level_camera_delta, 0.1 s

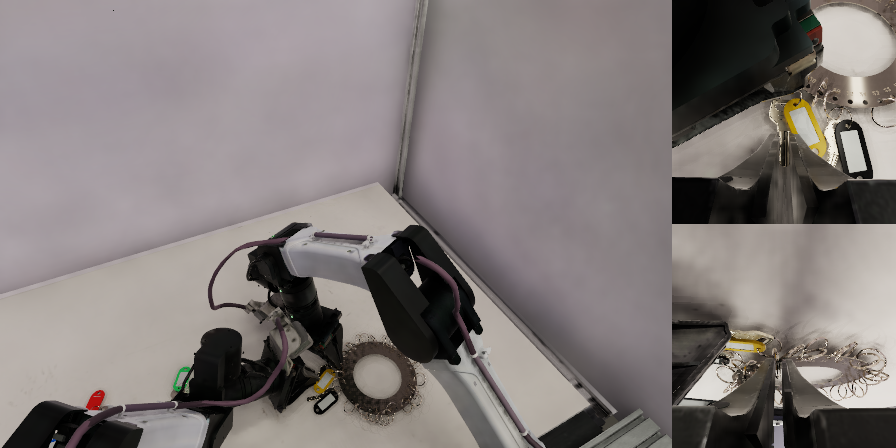R -3 690 416, 18 98 -10, 51 0 86, 7. L -40 696 391, 80 33 50, 53 -3 -84, 6. Camera 714, 0 66 75, 100 0 0

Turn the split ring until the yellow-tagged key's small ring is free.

R500499501500500500493 L500496501501500500494
